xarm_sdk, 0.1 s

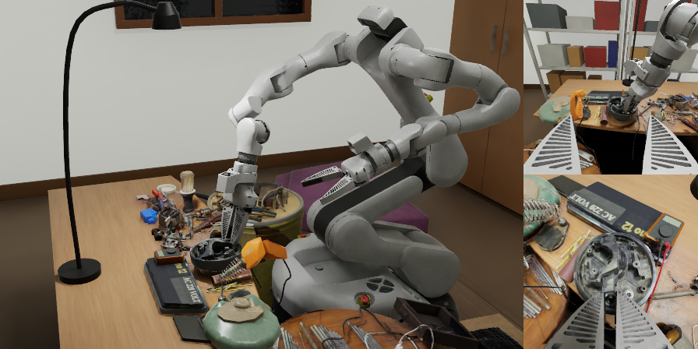R 567 165 71, 29 19 -94, 55 -84 0, 17. L 337 250 232, 93 -2 -37, -1 -100 2, 119. Camera 1014 1693 864, -32 -88 -34, -94 34 0
right.set_servo_cartesian([566.9, 164.9, 71.0, -179.9, -20.2, 33.2])
right.set_gripper_position(120)
left.set_servo_cartesian([337.3, 250.5, 232.0, 176.3, -68.0, 2.9])
left.set_gripper_position(845)

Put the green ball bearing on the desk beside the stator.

right.set_servo_cartesian([566.0, 164.8, 73.4, -179.7, -20.2, 33.2])
right.set_gripper_position(107)
left.set_gripper_position(844)
